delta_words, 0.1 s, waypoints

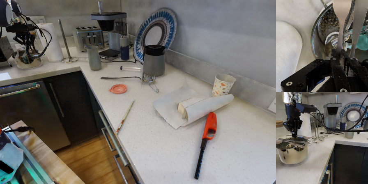R -808 273 1021, -8 99 14, -87 0 -50, 11. Camera 405, 0 55 84, 100 0 0

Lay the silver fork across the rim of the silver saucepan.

R down 11 away 7 tipaway 0 close 11
